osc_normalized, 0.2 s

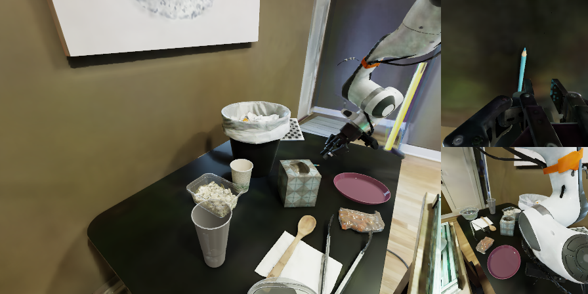R 459 -308 68, 46 41 -79, -65 76 2, 26. Camera 209 603 553, 63 -63 -46, -72 -69 -3

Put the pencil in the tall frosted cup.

[0.039, 0.028, -0.085, 0.000, 0.000, 0.000, 0.40]
